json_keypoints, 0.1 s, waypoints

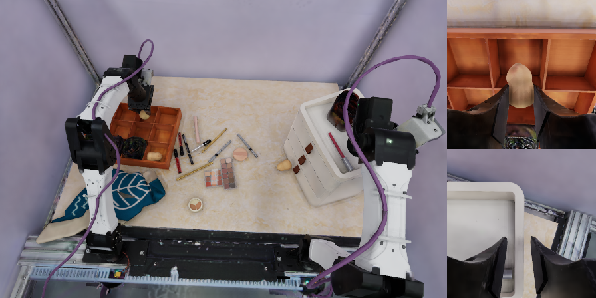R 214 -443 309, 25 -78 -58, -95 -31 0, 32. L 511 290 90, 38 1 -93, -6 -100 -3, 29. Camera -107 -40 894, 50 1 -87, 4 -100 1
{"right": {"points": [183.0, -349.9, 378.4, 238.2, -435.0, 309.2, 188.8, -451.3, 309.5]}, "left": {"points": [465.4, 289.7, 201.2, 509.3, 265.9, 89.4, 512.5, 314.8, 91.0]}}

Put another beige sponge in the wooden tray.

{"right": {"points": [182.9, -349.8, 378.7, 237.5, -435.5, 309.7, 188.0, -451.2, 309.5]}, "left": {"points": [477.4, 297.8, 186.9, 528.7, 283.5, 78.9, 530.4, 303.4, 78.9]}}
